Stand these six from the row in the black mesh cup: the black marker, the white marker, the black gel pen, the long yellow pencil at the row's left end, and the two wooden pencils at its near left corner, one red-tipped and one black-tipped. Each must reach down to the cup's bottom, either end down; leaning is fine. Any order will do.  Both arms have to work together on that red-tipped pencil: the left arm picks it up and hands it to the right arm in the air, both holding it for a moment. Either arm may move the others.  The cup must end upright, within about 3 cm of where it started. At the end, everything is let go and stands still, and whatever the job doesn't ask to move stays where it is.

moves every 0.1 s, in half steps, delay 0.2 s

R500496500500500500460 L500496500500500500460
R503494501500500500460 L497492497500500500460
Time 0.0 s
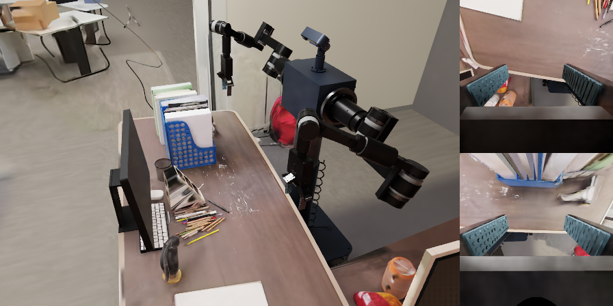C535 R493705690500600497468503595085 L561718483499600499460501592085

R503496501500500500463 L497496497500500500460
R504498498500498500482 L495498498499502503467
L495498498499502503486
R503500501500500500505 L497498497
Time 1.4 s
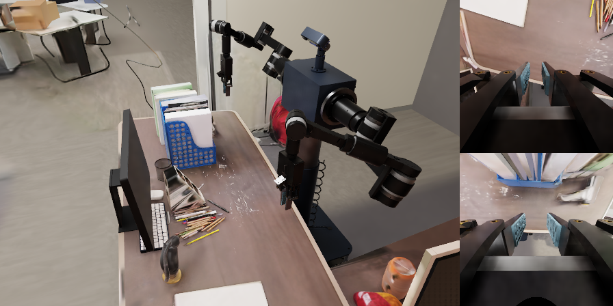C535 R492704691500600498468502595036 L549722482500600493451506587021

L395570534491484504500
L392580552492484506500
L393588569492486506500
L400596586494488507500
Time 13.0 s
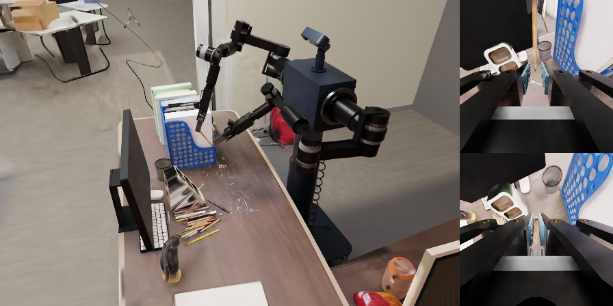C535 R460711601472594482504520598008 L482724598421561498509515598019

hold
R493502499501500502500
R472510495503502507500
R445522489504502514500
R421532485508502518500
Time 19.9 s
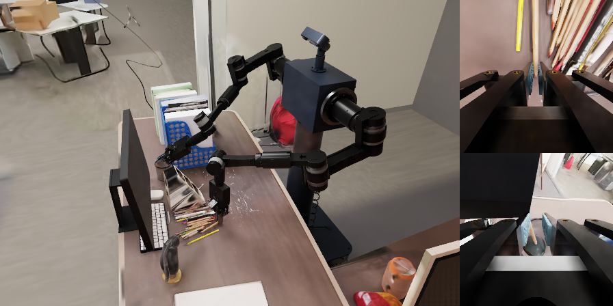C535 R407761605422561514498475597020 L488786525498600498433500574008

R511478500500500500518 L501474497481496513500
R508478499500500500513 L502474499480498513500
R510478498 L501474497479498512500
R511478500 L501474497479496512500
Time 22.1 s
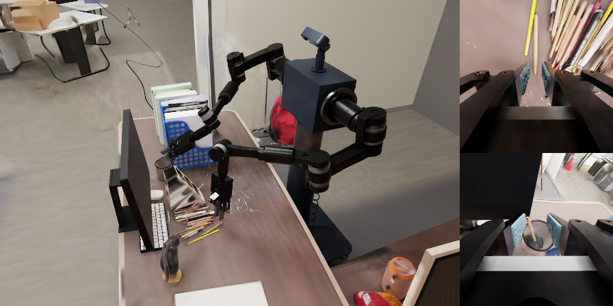C535 R412752604422561514497475597036 L488778523493599488430503571022

L499502498504500498500
L498504496505500496500
L497504497505500496500
L498504501505500498500
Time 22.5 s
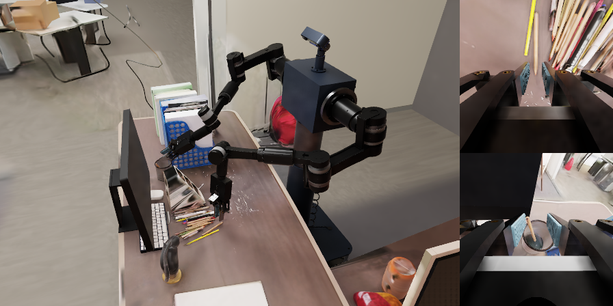C535 R412752604422561514497475597036 L488779522494599491430502571022

L499504498505500498500
L499504498505500498500
L499502498505500498500
L499504498505500498500
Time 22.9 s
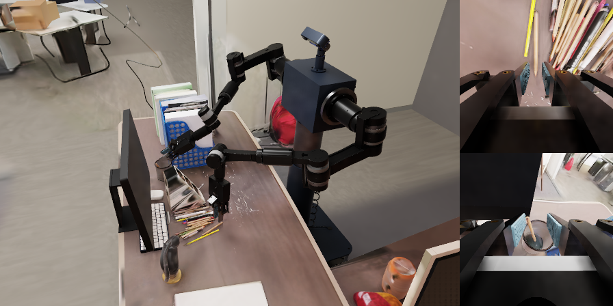C535 R412752604422561514497475597036 L487779522496600495430501571022

hold
hold
hold
hold
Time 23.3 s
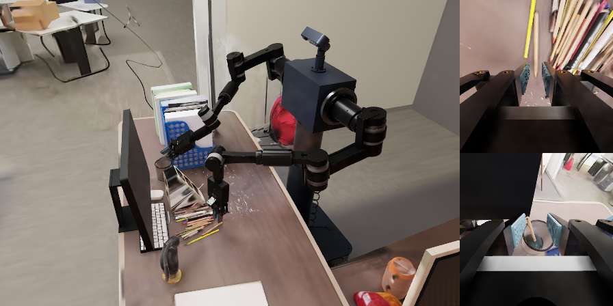C535 R412752604422561514497475597036 L487779521497600497430500571022

hold
L501510502
L503518501501502497500
L503522501
L503522503
L501520502
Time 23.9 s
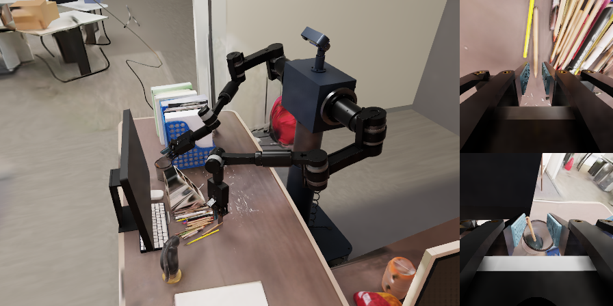C535 R412752604422561514497475597036 L487783522498600498431500572022

L500518500
L500518500
L500516500
L500514500500502500495
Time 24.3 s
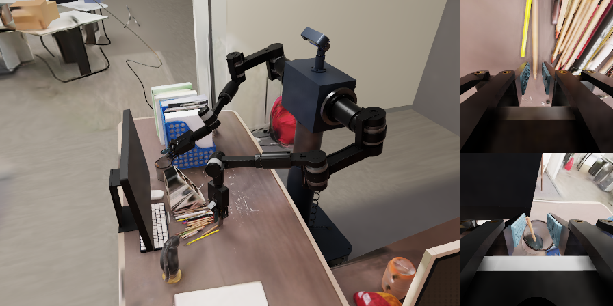C535 R412752604422561514497475597036 L487787522498600498431500572022

L500512500500502500495
L500504500500500500494
L500500500500500500494
L500500500500500500495
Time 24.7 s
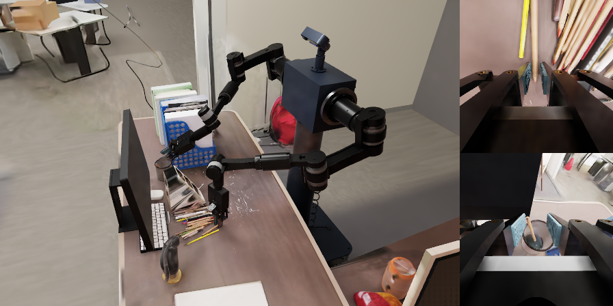C535 R412752604422561514497475597036 L487789522498600498431500572016

L500500500500500500495
L500500500498500501495
L500500500500500500495
hold
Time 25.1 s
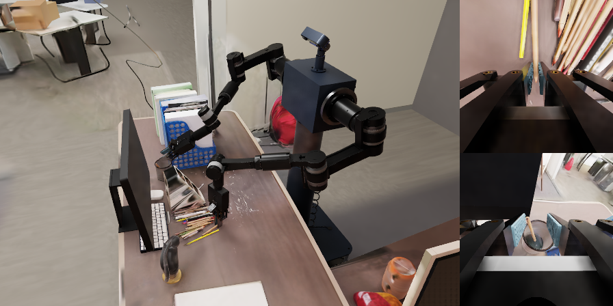C535 R412752604422561514497475597036 L487789522498600498431500572005

hold
L500490500
L500478500
L503476501
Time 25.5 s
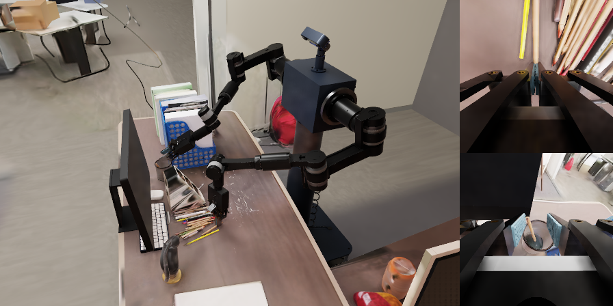C535 R412752604422561514497475597036 L487789522498600498431500573001

L500474500
L504480500488504503500
L509484500478508505500
L510484502478510505495
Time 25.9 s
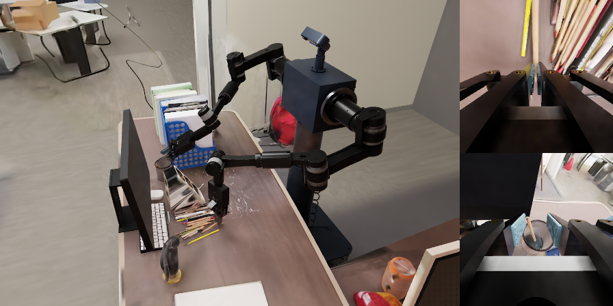C535 R412752604422561514497475597036 L488783522497600494432502573007

L510484502478510505495
L510484502476510504495
L510484502476510504507
L508484503478512505500
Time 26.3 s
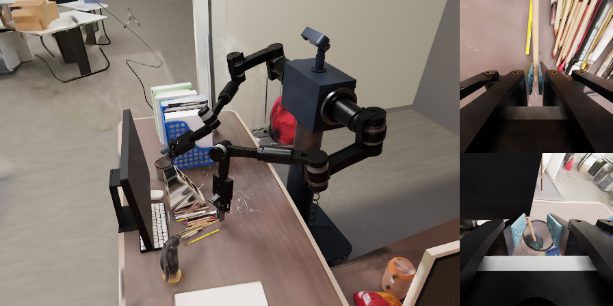C535 R412752604422561514497475597036 L490780522493597477437513576007

L510484502478512505500
L511486504476510504500
L511486504476510504500
L506492504488506503500
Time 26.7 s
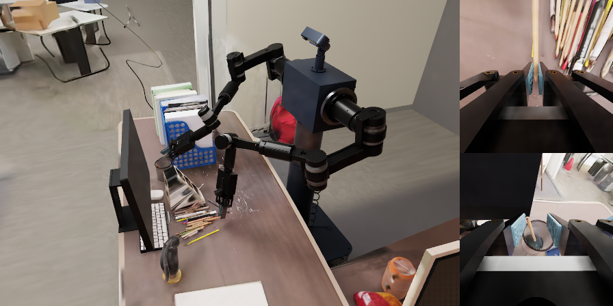C535 R412752604422561514497475597036 L492776523486591461442525578007

hold
hold
hold
hold
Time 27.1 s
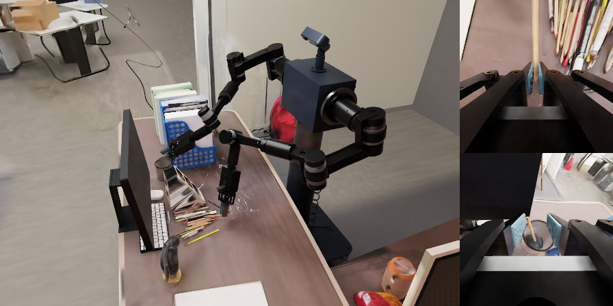C535 R412752604422561514497475597036 L493775524484589457444528578007

R502498499
R507492495498502496500
R515486489496502491500
R525476482492504486500
R534470478490504483500
R544462470491502480500
R552454464488502479500
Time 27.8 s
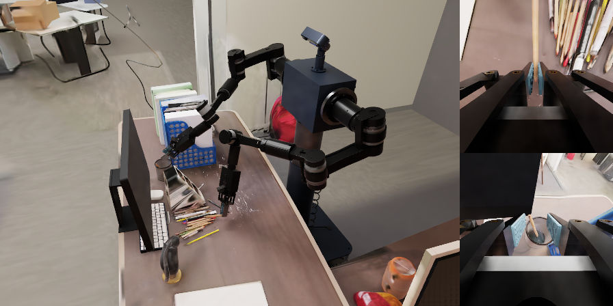C535 R417748601429569513499481598036 L493775524484589457444528578007

R564446456488500477500
R571442453487498475500
R578436448486496473500
R584432448486494473500
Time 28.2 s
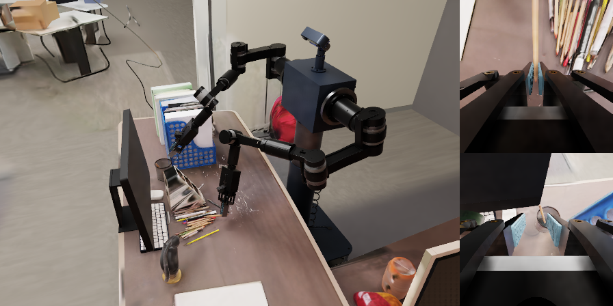C535 R430737592442582506496490599036 L493775524484589457444528578007

R588430448487494475500
R587430450488492477500
R585434454489490481500
R577440462490490483500
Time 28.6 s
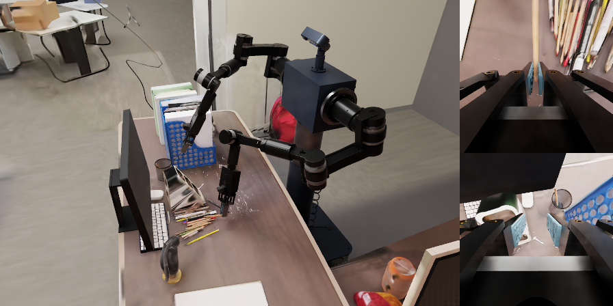C535 R449723581459591495491502600036 L493775524484589457444528578007

R565450469492492486500
R546462480494494492500
R527478488498494495500
R511490495
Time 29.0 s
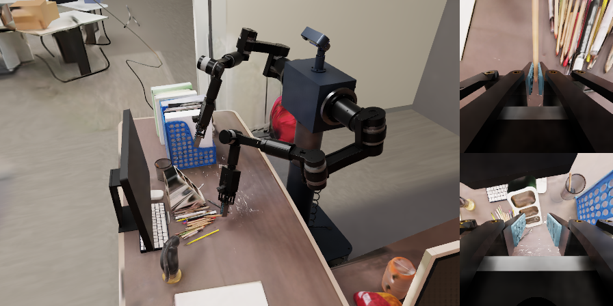C535 R463712574470594487485509599036 L493775524484589457444528578007

R504498498
hold
hold
hold
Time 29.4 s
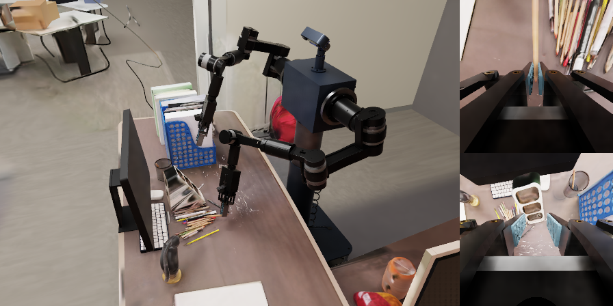C535 R464711574471595486484509598036 L493775524484589457444528578007

L492492508497504503500
L472472534492514512500
L449444573488528527500
L436416612487538539500
L434394638487542545500
L446380655491542548500
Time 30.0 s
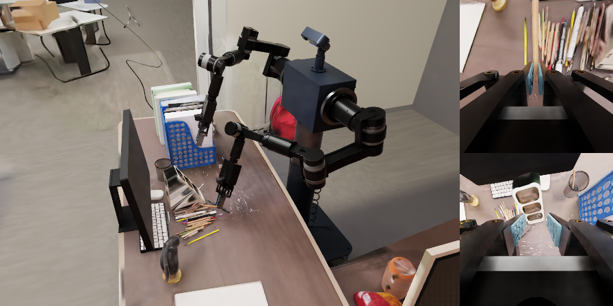C535 R464711574471595486484509598036 L484765537461580455454525585007

L465382653495540544500
L485400629498532536500
L496436580502518523500
L499476531501508508500
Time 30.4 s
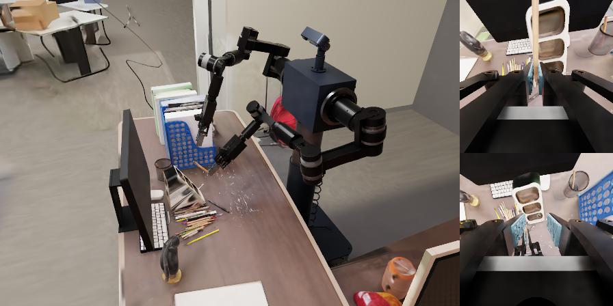C535 R464711574471595486484509598036 L475740568426560468473517595007

L500494504
hold
hold
hold
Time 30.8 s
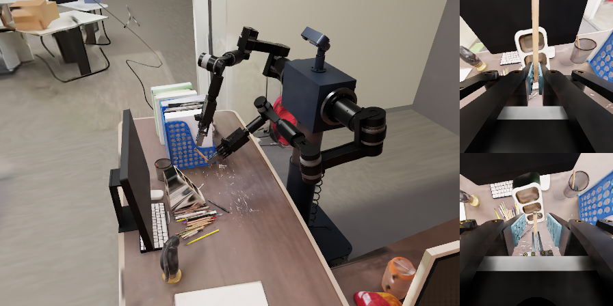C535 R464711574471595486484509598036 L475737572423557471475515596007

hold
R497510499
R494522496
R493526494500502500495
R493526494500500500495
R493524494500500500494
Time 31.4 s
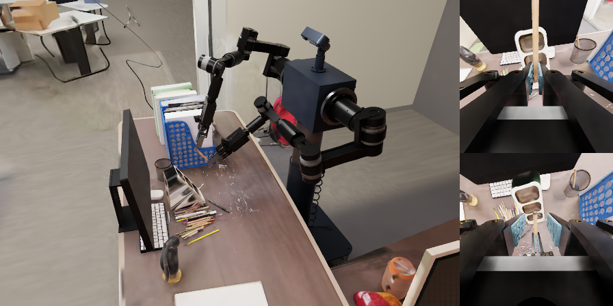C535 R463714573471595486484509598036 L475737572423557471476515596007

R493524494500500500494
R493524494500500500494
R493524494500500500494
R497516497500500500494
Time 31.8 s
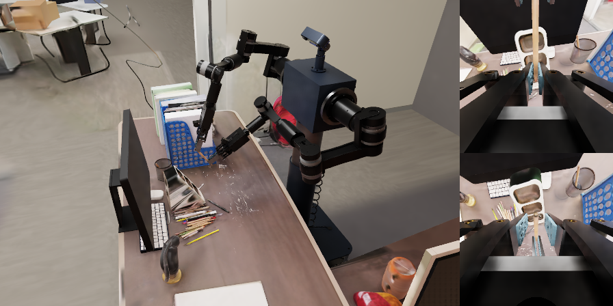C535 R462719572471595486484509598024 L475737572423557471476515596007

R500506500500500500495
R500500500500500500494
R499500498500500500494
R499500498500500500495
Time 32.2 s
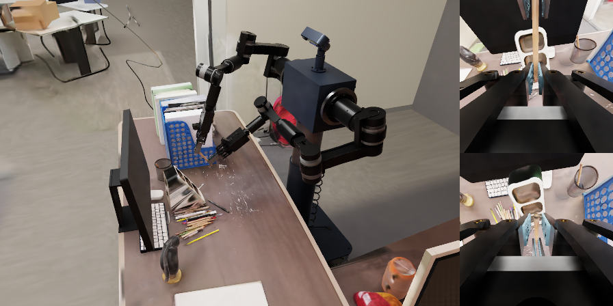C535 R461721572471595486484509598018 L475737572423557471476515596007

R500500500500500500495
R500500500500500500495
R498500501500500500495
R500500500500500500495
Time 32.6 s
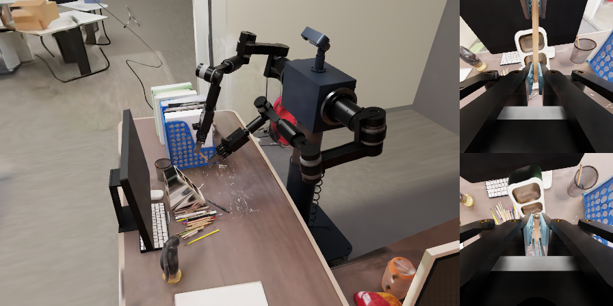C535 R461721571471595487484509598008 L475737572423557471475515596007

R500500500500500500495
R500500500500500500495
R500498500500500500507
hold
hold
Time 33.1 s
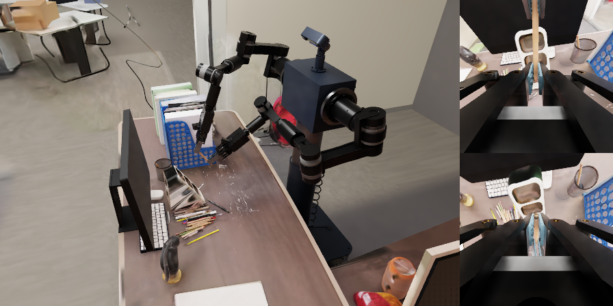C535 R461721571471595487484509598007 L475737572423557471475515596007

hold
hold
hold
L501500502500500500521
L500500500500500500521
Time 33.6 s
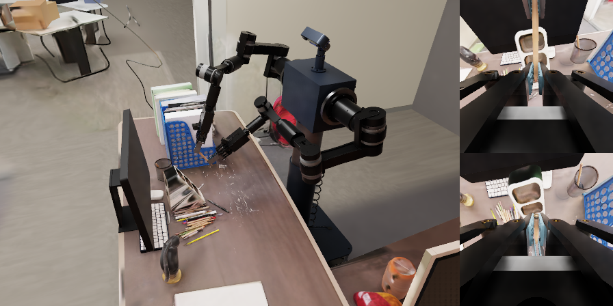C535 R461721571471595487484509598007 L475737572423557471475515596007

R500494500 L505492502500500500516
R500488500 L511484504
R498486501 L513482505
R500486500 L513480505
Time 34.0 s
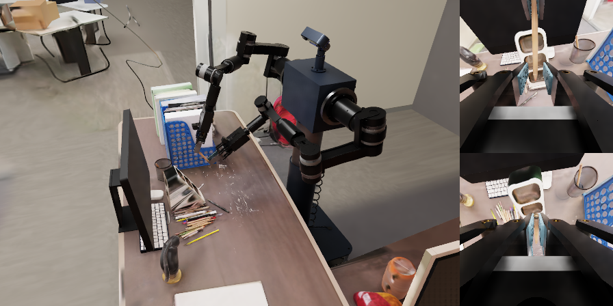C535 R461720572471595486484509598007 L476735573423557471476516596026

R500486500 L513480505
R502486499 L513480505
R500486500 L514480507
R500486500 L514480507
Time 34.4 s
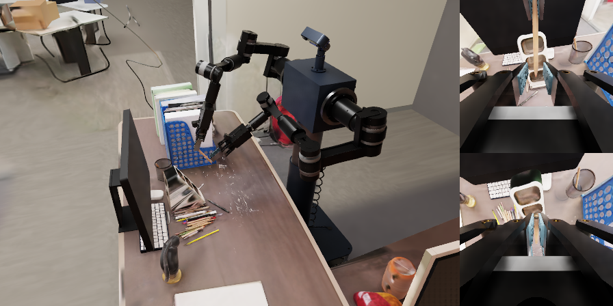C535 R461717572471595486484509598007 L479731574423557471476516596026

R500492500 L508490503
hold
hold
hold
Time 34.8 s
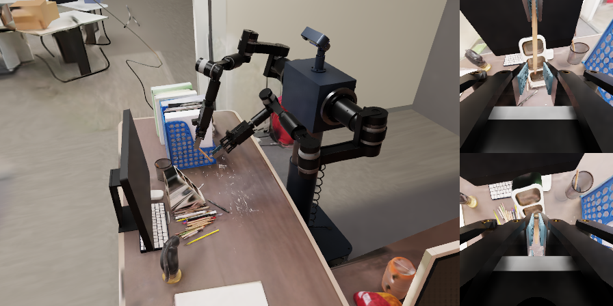C535 R461716571471595486484509598007 L480728575423556471476516596026

R495504502501502502500
R474514509502504505500
R447526519504504514500
R424536527506506519500
R411542535511508524500
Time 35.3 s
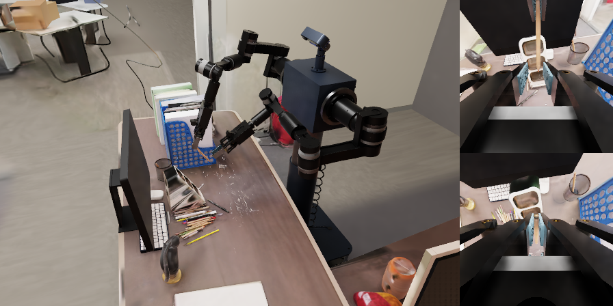C535 R456718573466593489485506599007 L480728575423556471476516596026

R400546542512508527500
R398546545513506529500
R398542547514504531500
R404536545516502530500
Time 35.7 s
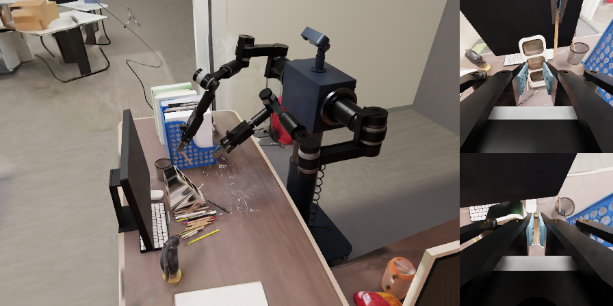C535 R434727582447585499490495599007 L480728575423556471476516596026

R411530541515500528500
R424524536514498527500
R439518529513496525500
R452514521512496521500
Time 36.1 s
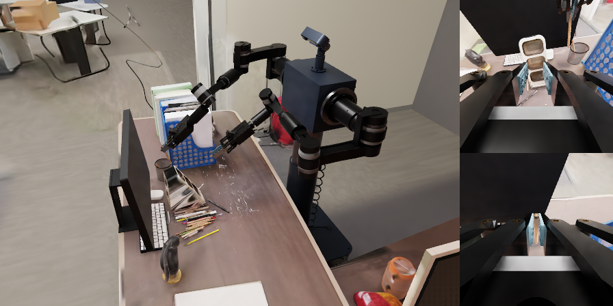C535 R414733591429570508493482598007 L480728575423556471476516596026

R465510515508496514500
R482506508503498507500
R495502502
hold
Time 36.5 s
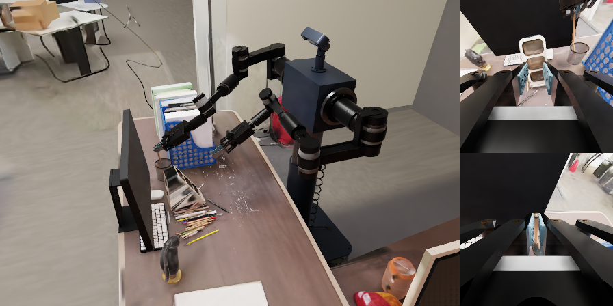C535 R407735595422561510493475597007 L480728575423556471476516596026

hold
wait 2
L497510493498498496500
L492538471497494484500
L489574446498490470500
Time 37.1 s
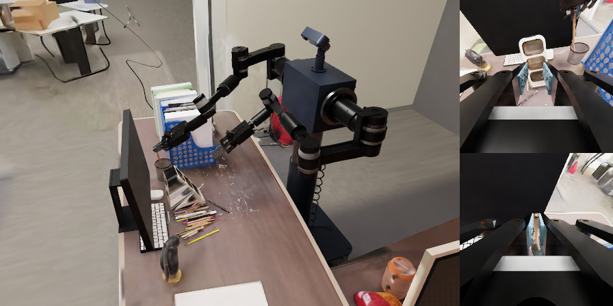C535 R407735595422561510493475597007 L480729574423557471475516596026

L492600427501488458500
L499616418507486451500
L504620415515484450500
L509614422522484451500
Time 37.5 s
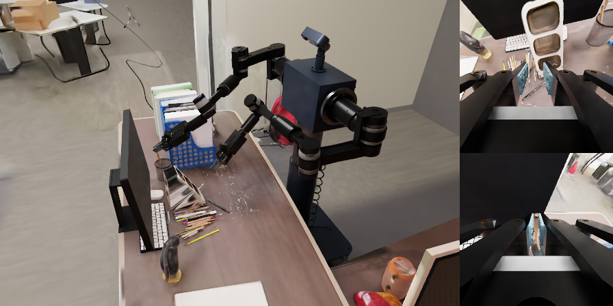C535 R407735595422561510493475597007 L479749560446577466474524594026

L509598431529484457500
L503580442533484466500
L496562451533484475500
L491544460530484484500
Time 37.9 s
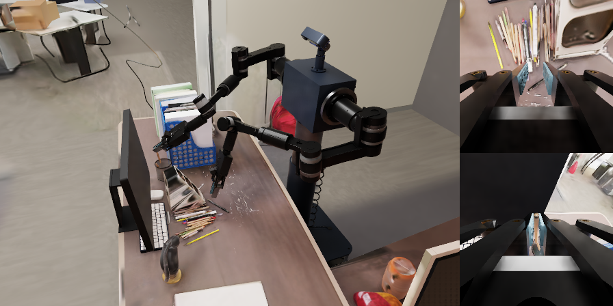C535 R407735595422561510493475597007 L480771545478595479471514595026

L488528468523488492500
L491514480514492496500
L497504493505496498500
hold
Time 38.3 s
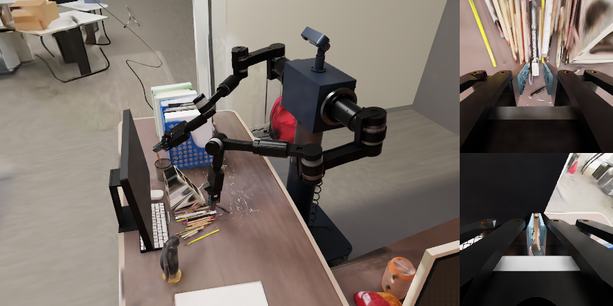C535 R407735595422561510493475597007 L478777538487599495463500593026

hold
hold
hold
R499510503 L503508501
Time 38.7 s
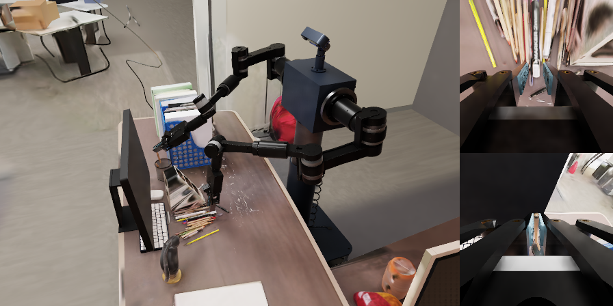C535 R407735595422561510493475597007 L478777538488599495463500593026

R501522506 L505516502
R501528508500502500500 L507520501
R500528509 L507520501
R501526508 L504520500
R502526510500502500500 L502518499
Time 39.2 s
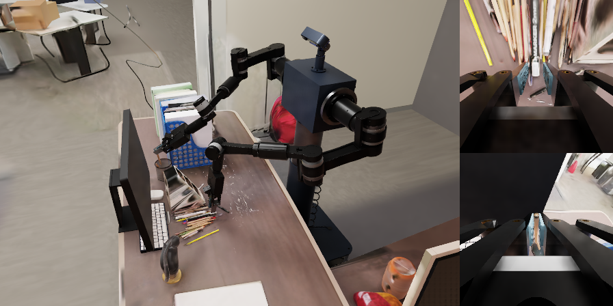C535 R407740596421561511494475597007 L480781538488599496463500593026

R500526511 L500518500
R501526508 L499516498
R501528508502502499500 L500512500500502500495
R501528508 L500512500500502500495
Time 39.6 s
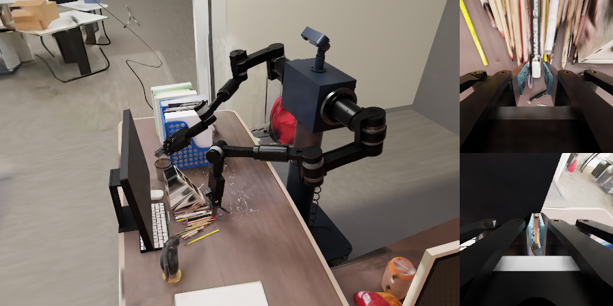C535 R407746598422561511495476597007 L480785538488599496463500593026

R500526509 L500506500500500500494
R501526506500502500500 L500500500500500500494
R501526508 L500500500500500500495
R502528510 L502502499500500500494
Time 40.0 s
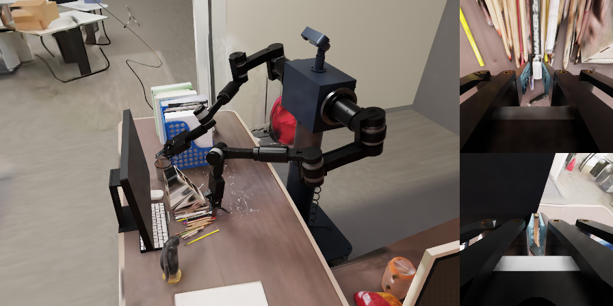C535 R407752601422561513496475597007 L480786538488599496463500593018

R501528508 L502500499500500500495
R501526508500502500500 L500500500500500500495
R501526508 L500490500500500500495
R501526508 L500478500500500500495
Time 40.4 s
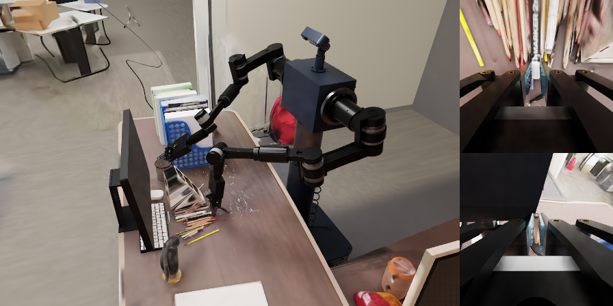C535 R407757602422561513497475597007 L480786538488599496464500593013

R502516504500502500515 L500476500500500500495
R501504502500502500515 L500476500500500500507
R502500499500500500513 L507478501498490510500
R500500500500500500505 L515484504495484518500
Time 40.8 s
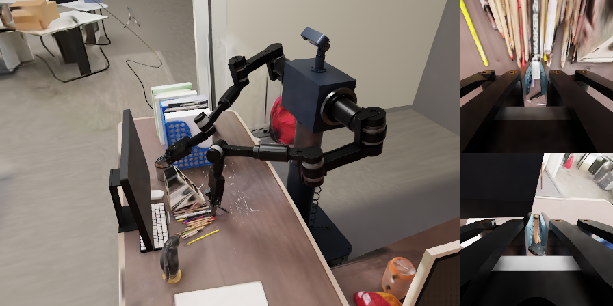C535 R407761604422561515498475597017 L480782539488599496464500593013

L513492499495492513500
R504492500 L512490501495490513500
R510482498 L517486503495484519500
R511480500500500500518 L519486505494484522500
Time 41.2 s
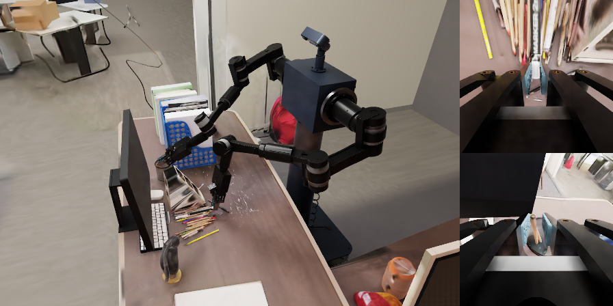C535 R408761603422561514498475597020 L482779539477597489453498588013

R511478500500500500518 L519486503494482520500
R511478500500500500513 L519484505494482520500
R510478498 L519484505493482523500
R510478498 L520484506493484523500
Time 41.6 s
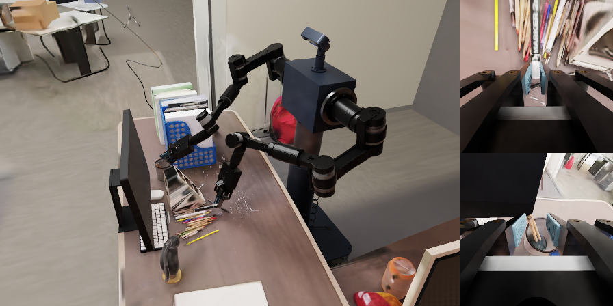C535 R411756602422561514497475597036 L486775541464591482441493581013

R510478498 L518484507494484520500
R506488499 L511492504496490511500
hold
hold
